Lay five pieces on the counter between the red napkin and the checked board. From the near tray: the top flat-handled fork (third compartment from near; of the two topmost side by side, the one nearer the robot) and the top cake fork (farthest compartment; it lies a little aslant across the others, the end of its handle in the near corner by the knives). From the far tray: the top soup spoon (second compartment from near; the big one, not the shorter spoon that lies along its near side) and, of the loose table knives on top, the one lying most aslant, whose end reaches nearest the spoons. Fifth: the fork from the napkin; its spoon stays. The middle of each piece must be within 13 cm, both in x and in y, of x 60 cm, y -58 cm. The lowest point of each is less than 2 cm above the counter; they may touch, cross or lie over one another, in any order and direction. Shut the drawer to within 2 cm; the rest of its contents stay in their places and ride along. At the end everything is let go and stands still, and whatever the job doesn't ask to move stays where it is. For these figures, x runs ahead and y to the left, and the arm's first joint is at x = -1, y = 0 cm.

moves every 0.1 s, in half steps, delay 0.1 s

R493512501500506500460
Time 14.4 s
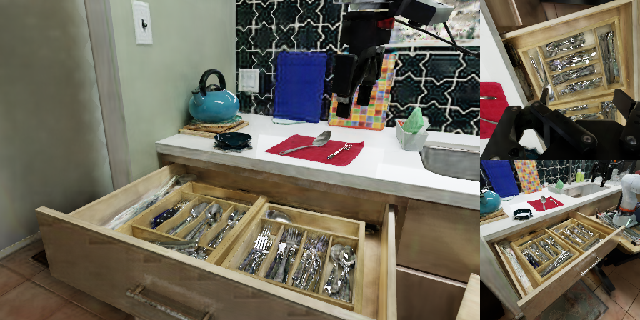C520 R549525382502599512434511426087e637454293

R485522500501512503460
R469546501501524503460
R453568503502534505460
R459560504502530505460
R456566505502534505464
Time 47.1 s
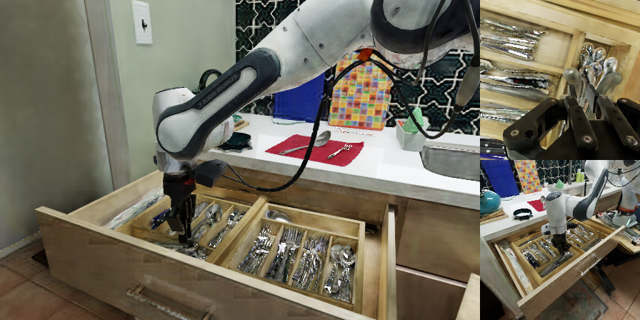C520 R465606402506599489481491402022e560488363

R490538509
R491538509
R492538507
R492538507
R492536507
R492536507
R492536507500498500477
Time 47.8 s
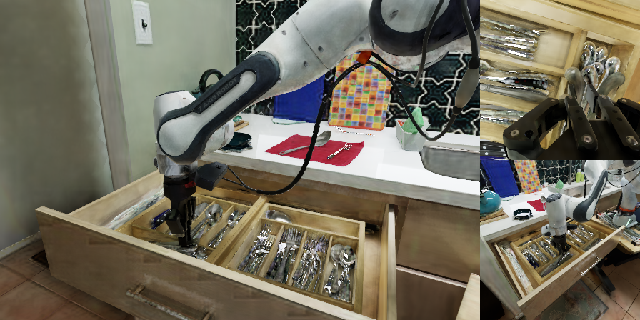C520 R465607402505599489480490402022e559489363

R492536507500498500477
R493536506500498500480
R493538501500498500490
R492534499e487524505
R494532499
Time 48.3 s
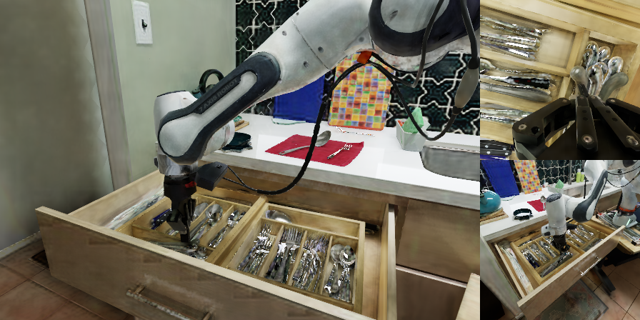C520 R465608403505599490481491402000e559489363

R494532499
R496528505
R498526505
R498524505
R498524505
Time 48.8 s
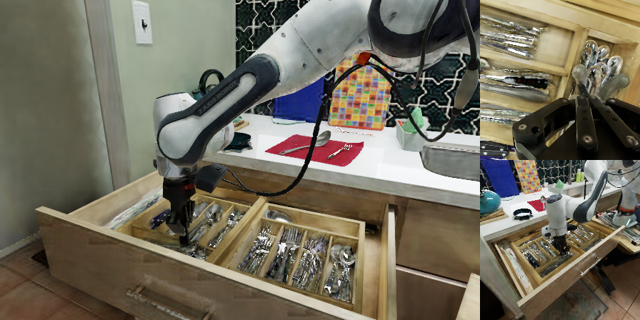C520 R464609403504599490481491402000e559489363

R498524505
R498524505
R498514505
R498504505
R503498503
R507492503
R515488500
R524486500
R534482498
R539478496
R541474492
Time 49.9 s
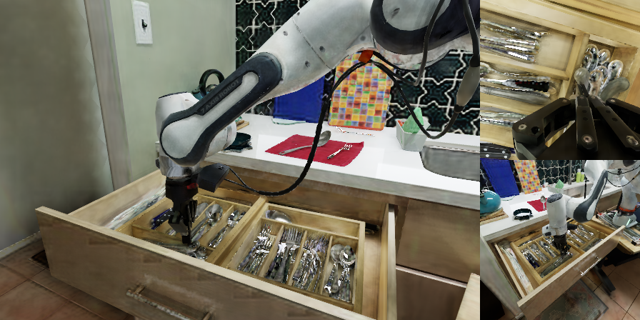C520 R466608403505599490481491402000e560488363

R542472488
R543466486
R541462486
R535450485
R528442486
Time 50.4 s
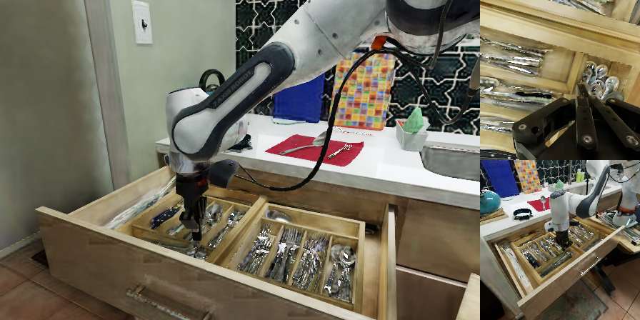C520 R473605402506599491481492402000e564482362

R518434488
R512432488
R508446486
R509462484
R509476484494500499500
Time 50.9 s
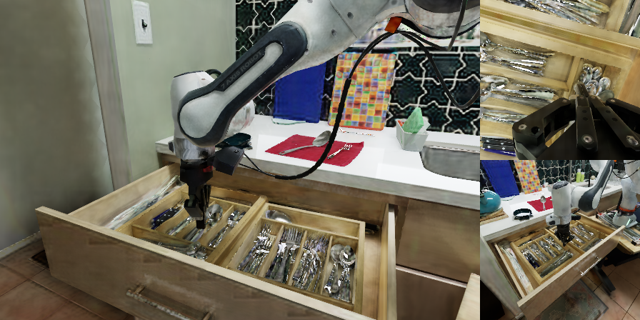C520 R475597403504600493481494402000e568477360

R507484485492500499500
R506484487492500499500
R504484486492500499500
R501484492
R500486496
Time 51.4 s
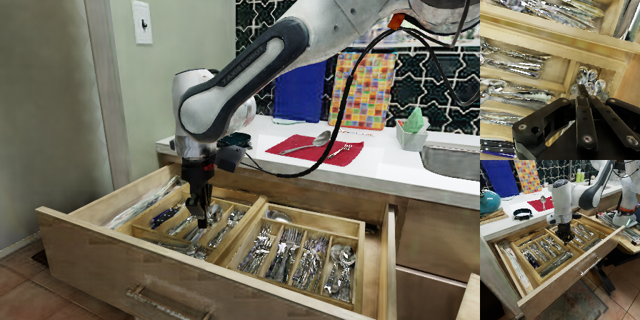C520 R476596401505599491481492402000e568475360

R498490499
R496496500
R496500500
R497504503
R497504503
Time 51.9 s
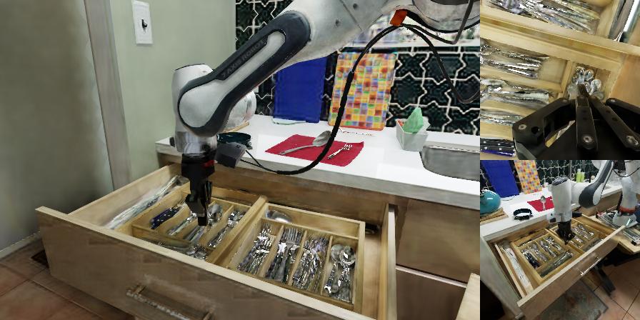C520 R476594401505599489482491402000e569475359

R497504503
R497504503
R497504503
R497504501
R497506501
R497506501
R497504501
R497504501
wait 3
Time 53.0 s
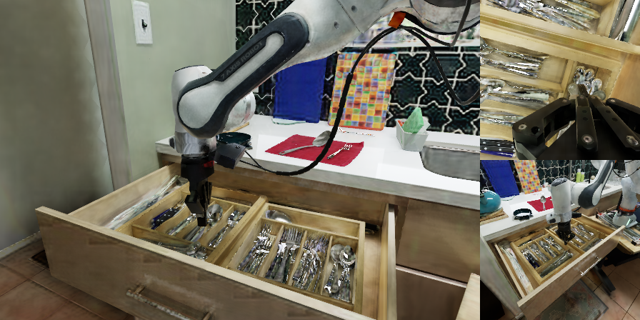C520 R476595401505599489481490402000e569475360

hold
R492504503502500501523
R483510503502500501523
R473516507502500501520
R465522509503500499510
R462526511
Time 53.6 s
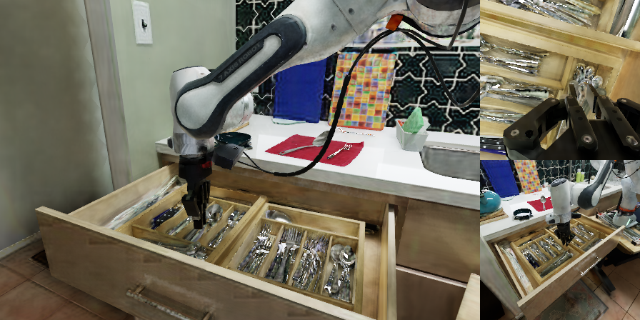C520 R474595401504599489482490402022e568477360

R463528514
R474522515
R478520519505502498500
R483516519506502496500
R483514519506502496500
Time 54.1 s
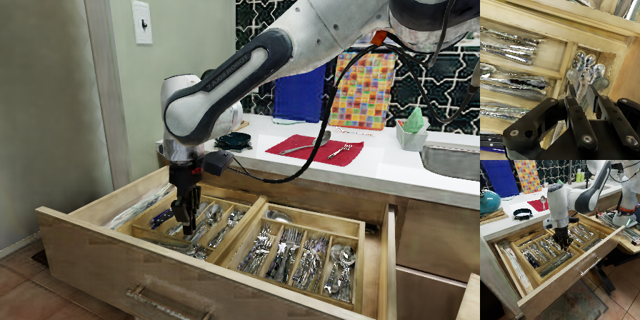C520 R468599401503599487482488402023e564482362

R486512516506502496500
R486512516509502495500
R488514517509502495500
R488514517509502495500
R491512516507502494500
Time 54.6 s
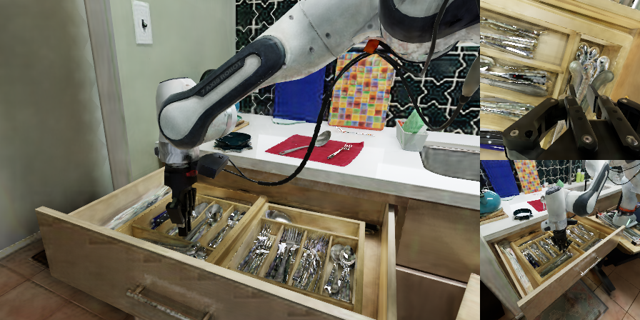C520 R465601402503599487482488402023e562486363

R496508514507502494500
R499506513506502496500
R503504512506502496500
R503502512508502497500
R504502511507502494500
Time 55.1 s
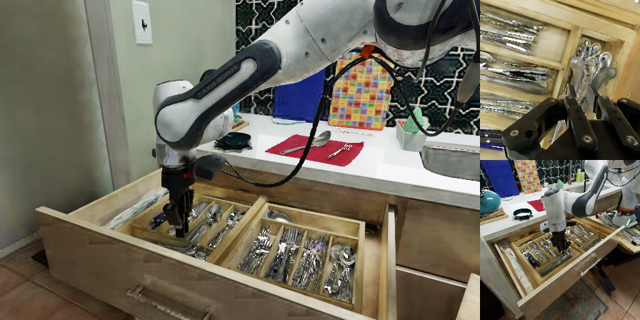C520 R463602403503599487482488402023e560488363

R503502508506502496500
R502502505
hold
hold
hold
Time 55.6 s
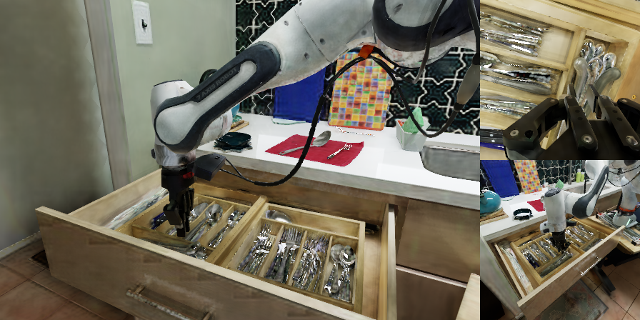C520 R464602404505599490481491402023e560488363

hold
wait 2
R502502495500510500500
R504506491500520500500
R504506491500518500500
R508508486500522500500
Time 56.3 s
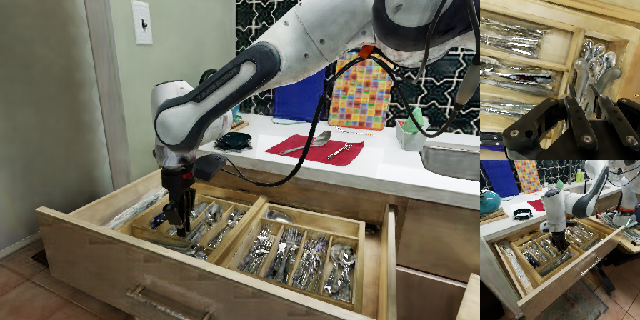C520 R464603404505599490475492403023e560488363

R510510483499526502500
R509508484499522502500
R507504485498514504500
R505498489498508504500
R503496488498504505500
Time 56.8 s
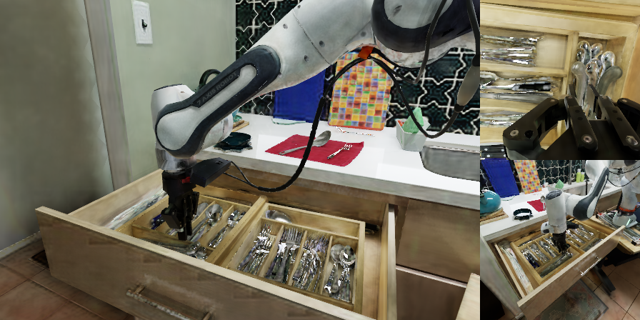C520 R465604403506599491465493406023e560488362

R503496488498504505500
R503496488498502505500
R507494490
R508492493
R507490494
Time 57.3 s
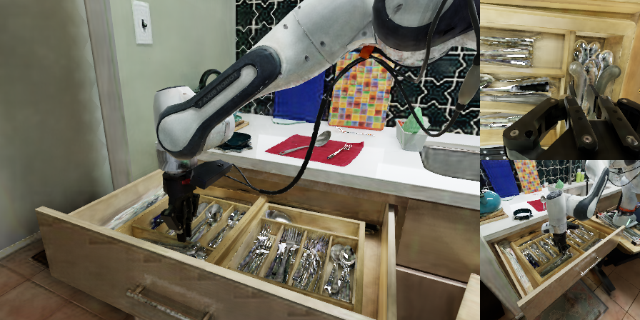C520 R465605402504599490464492407023e560487362

R503492497
R503496499
hold
R499504502
R497504501
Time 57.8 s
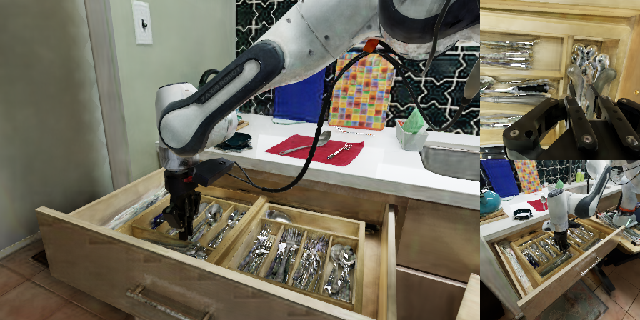C520 R466603402504599490464492407023e561485361

R497504501
R495504502
R495504502
R495504502
R495504502
R496504500
R495504502
R495504502
R495502502
R495502502
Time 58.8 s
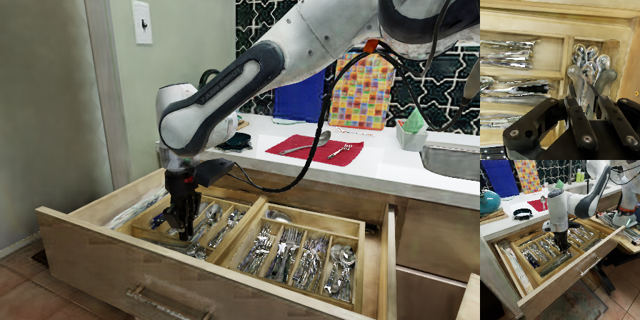C520 R466604402504599490464492407023e561485361

R495500502
R497500501
hold
hold
hold
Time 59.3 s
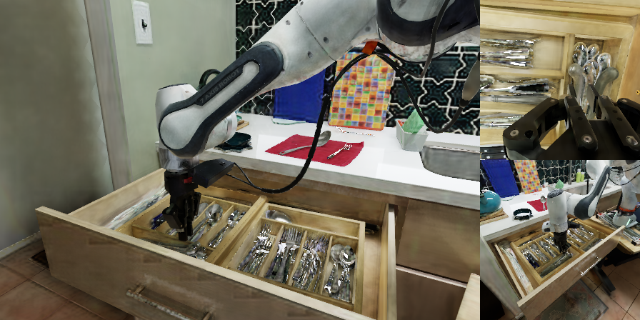C520 R465604402503599490464492407023e560486362

hold
R488500503
R477500507
R455500517
R446502522
R451502522
R454504523
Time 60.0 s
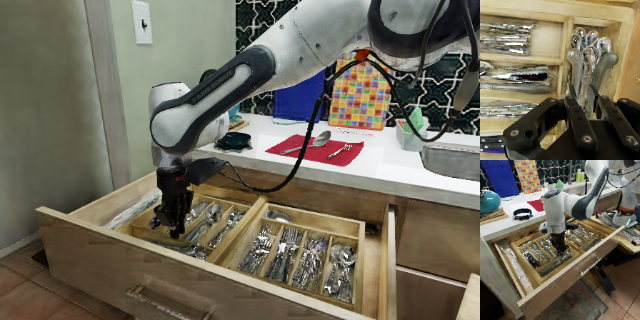C520 R459603404502599490465491407023e558490362

R461506524
R467504525
R472504525
R477504522
R485502519
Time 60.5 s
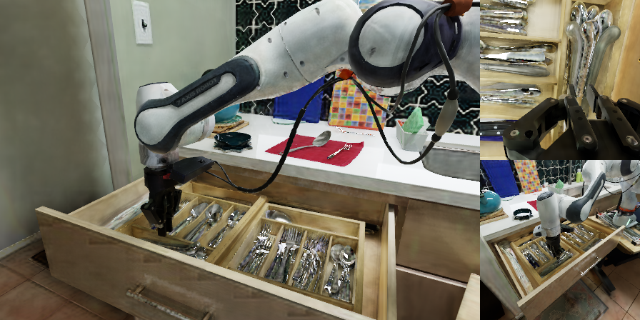C520 R452604406502599489464490407023e553499363

R489502519
R490502517
R492500518
R492502518
R495502515
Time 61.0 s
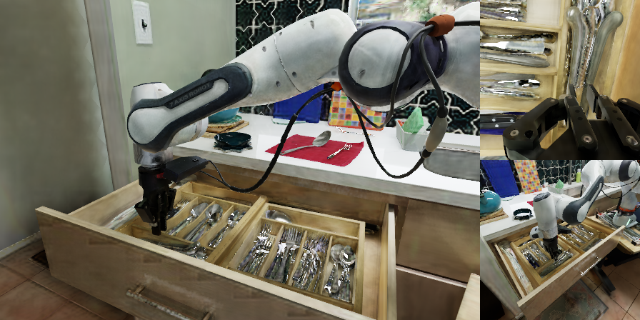C520 R448604408501599488465489407023e551505363

R501502513
R505502513
R510500513
R512500512
R513500510502500495500
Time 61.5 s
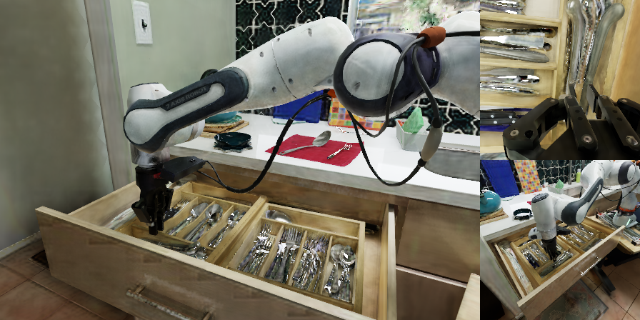C520 R446604408502599488465489407023e550509363

R511500509
R507500508
R505500504
hold
hold
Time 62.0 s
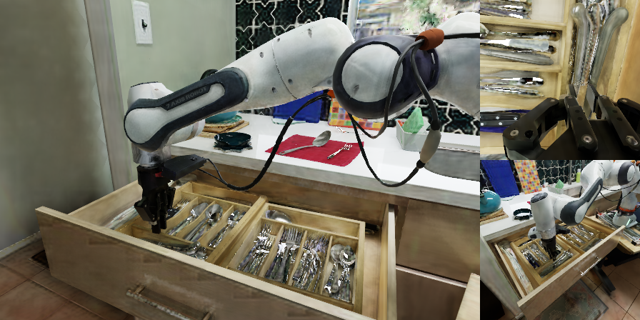C520 R448604409503599489464491407023e549509363

hold
hold
hold
hold
R511500496503502499482
R522500490505502498482
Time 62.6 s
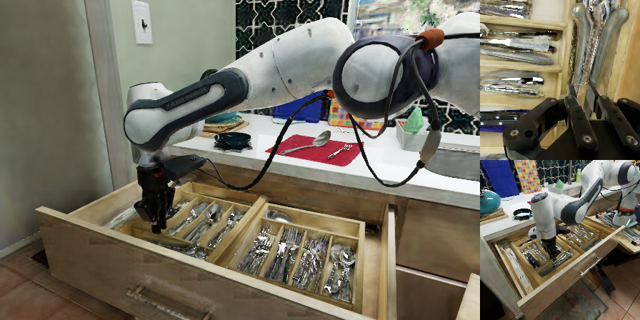C520 R448604409504599489465491407021e549509363

R541500481511502496486
R553496474513502495500
R559490471513502495500
R561484470513504495500
R560482474512504497500
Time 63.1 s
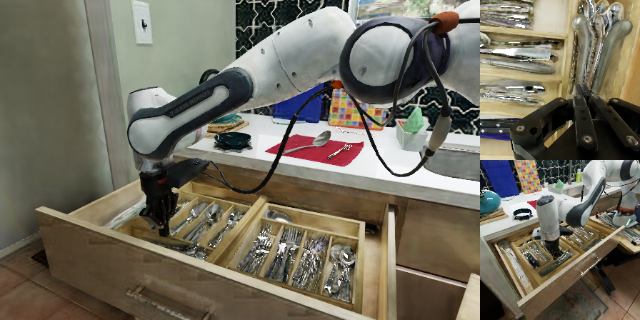C520 R452606407506600494465497406005e551503362

R554484476512504497500
R549486478510502498500
R542490479507502499500
R538492480
R532492483
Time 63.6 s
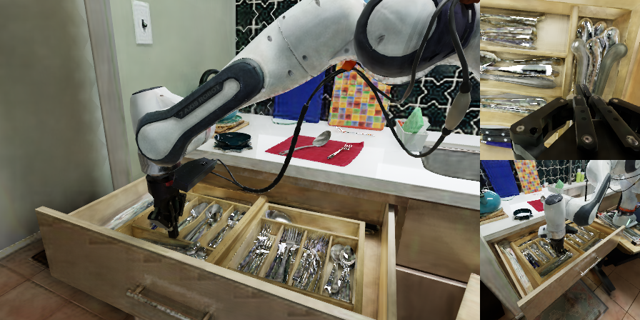C520 R458605405509600499465502406005e553494359

R529494484
R528496486
R524496486
R520494489
R516492489
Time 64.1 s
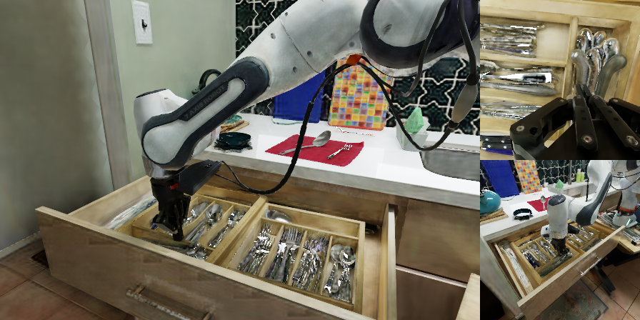C520 R461606404510600499465503406005e555491359

R513490490
R512488492503504503500
R515492491
R517498490
R516508489
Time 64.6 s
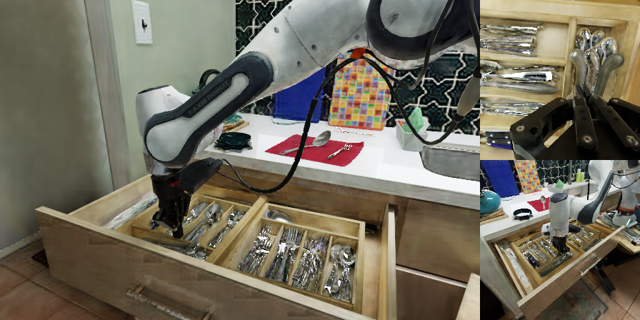C520 R461604404508600501464504407005e556489358

R510512491
R504512495
R498508499
R495502502
R494500504
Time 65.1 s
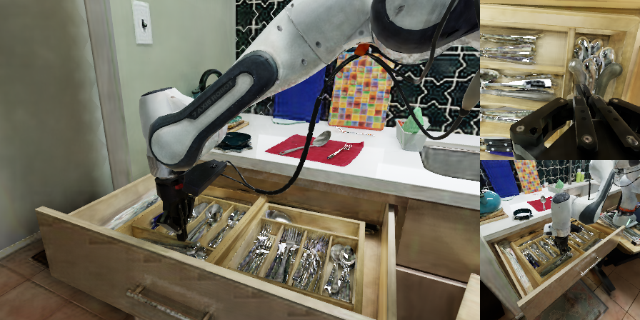C520 R463605402509600501464504407005e557487358

R493500501
R493500501
R493500501
R493500501
R495500502
R496502500
R496504498
R498504499
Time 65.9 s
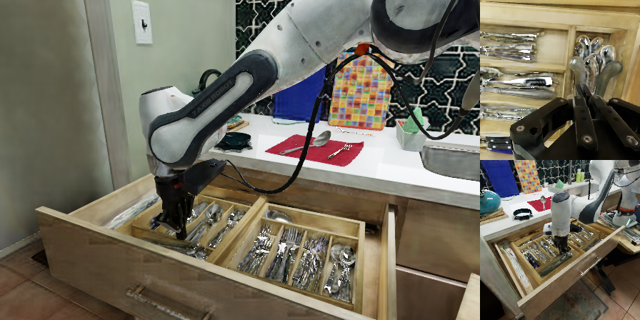C520 R463605403508600501463504407005e557487358

R498504499
R498504499
R498504499
hold
hold
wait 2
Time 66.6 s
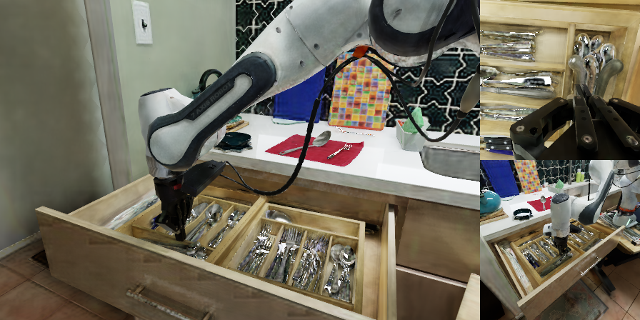C520 R462606403508600501463503407005e556488358

R503498499
R503498499
hold
hold
R503506499
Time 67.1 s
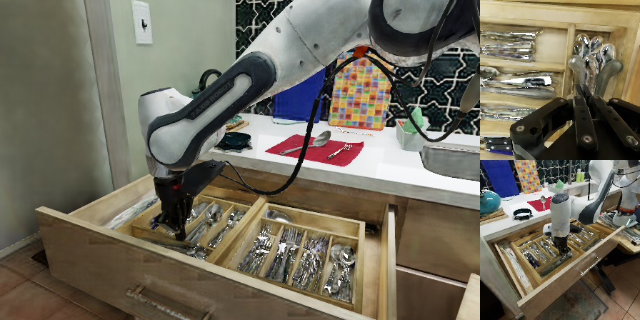C520 R462606403508600500464503407005e556488358

R503512497500496500500
R503518497
R502522496
R501522498
R498520499
R497518501
R495516502
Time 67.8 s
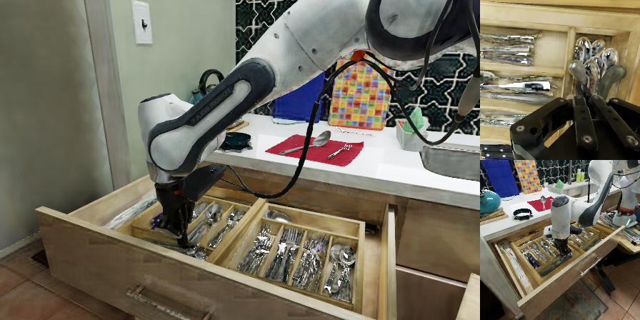C520 R464609402510599500464504407005e556489359

R495512502
R492512503
R492512503
R492512503
R492512503500498504507
R492512503500498504507
R495510502500498504505
R498508499
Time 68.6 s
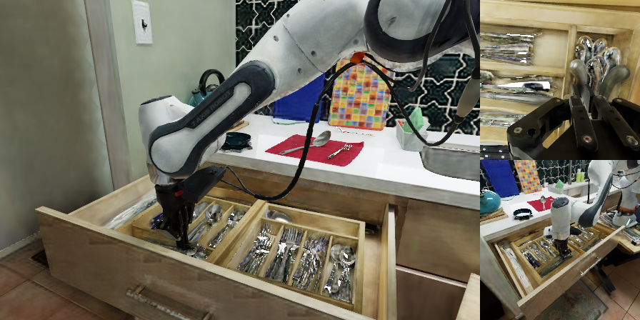C520 R463610402509600500465504407013e556490359

R499506497
R500506496
R500506496
R500506496
R500506496
R500506496
R502508496
R502510496
R502510496
R502510496
R502510496499502502508
R502510496499502502508
R502512495499502502506
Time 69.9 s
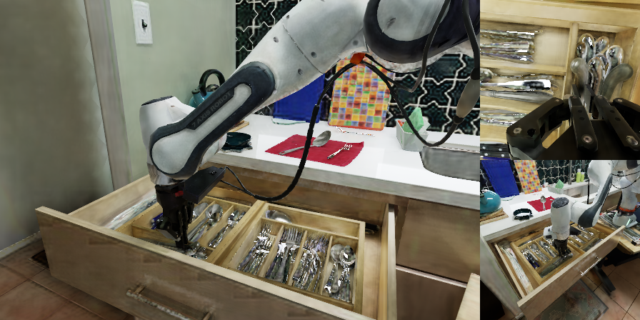C520 R463610403508600501465503406017e556490359

R500500500500500500500
R500500500
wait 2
R499500497
R499498497500502500500
R498498495
R499500493
R499502493
R499504493
R499506493
R499510493
R499512493
R501514494
R501516494
R501518494
R501520494
R501522494
R501522494
R501522494
R501522494
R501522494
R501522494
R501522494
R501522494
R501522494
R501512494
R500502496
R498498495
R499494493
R499494493
R497494492
R497494492
R497494492
R497494492
R497494492
R497494492
R497494492
R499494493
R499494493
R499494493
R500494496
R500494496
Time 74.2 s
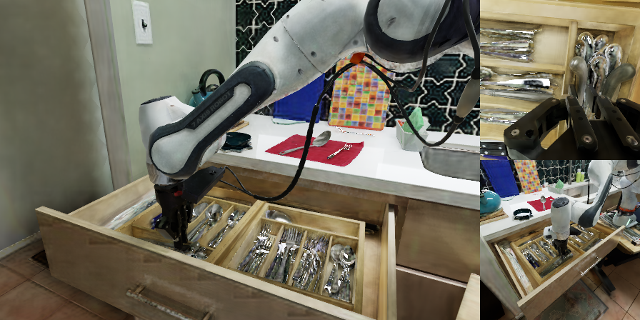C520 R462609403508600501465504406020e555490359

R500494496
R500498496
R500502496
R502506496
R503510497
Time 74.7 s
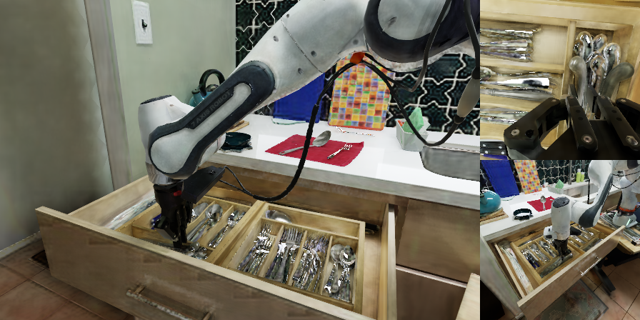C520 R462609402508600501464504407020e555490359

R503514497
R503516497
R505520498
R505522498
R505526498
R504528500
R504528500
R504528500
R504528500
R504528500
R504528500
R504528500
R504528500
R504528500
R506526501
R507524503
R506524505
R507524508
R507524508
R507526508
R508526506
R508526506
R506526505
R506528505
R506528505
R506528505
R506528505
R506528505
R506528505
R506528505
R506528505
R506528505
R505518504
R505508504
R503500503
R501490503
R501484503
R499476502
R500478504
R503480508
R510486511499502497492
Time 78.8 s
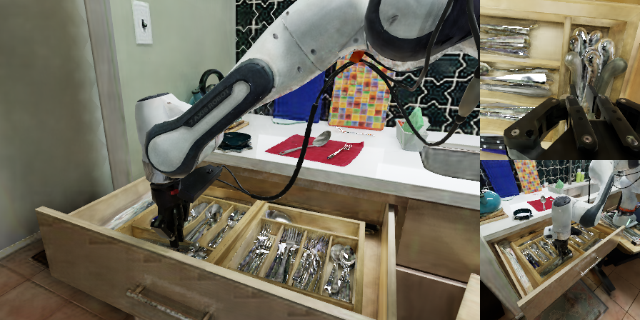C520 R460608401507600501465504406020e555490358

R514490513497502497492
R516490514497502497495
R516490514
R514492513
R510494511
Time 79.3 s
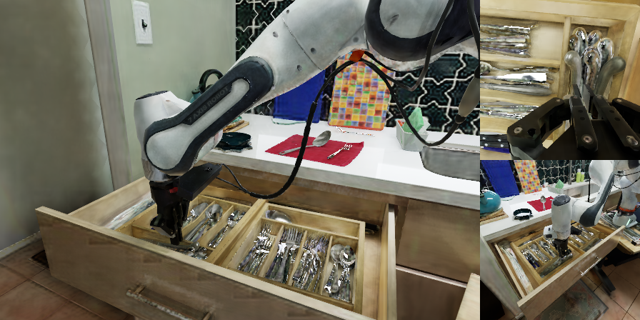C520 R460607402507600501464504407012e555490358

R506496505
hold
hold
hold
R499502497500498500506
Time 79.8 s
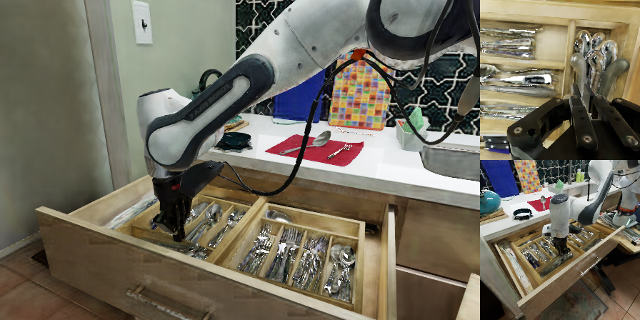C520 R461606403508600500464503407012e556489359

R501502498500498500506
hold
hold
hold
hold
